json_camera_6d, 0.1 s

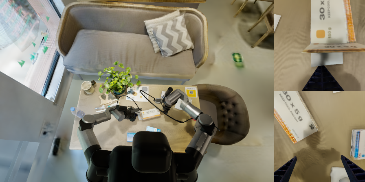R 244 141 1291, -14 35 93, 25 -89 38, 94. L 4 223 1351, 60 17 78, 23 90 -37, 0. Camera 1355, 0 -38 -92
{"right": {"position": [0.244, 0.141, 1.291], "rotation": [-0.959, -0.282, -0.034, 0.249, -0.893, 0.376], "gripper": 0.094}, "left": {"position": [0.004, 0.223, 1.351], "rotation": [0.768, -0.404, -0.498, 0.232, 0.899, -0.371], "gripper": 0.000}}

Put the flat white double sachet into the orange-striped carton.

{"right": {"position": [0.244, 0.141, 1.291], "rotation": [-0.959, -0.281, -0.034, 0.249, -0.893, 0.375], "gripper": 0.094}, "left": {"position": [0.017, 0.220, 1.352], "rotation": [0.770, -0.400, -0.497, 0.229, 0.900, -0.370], "gripper": 0.000}}
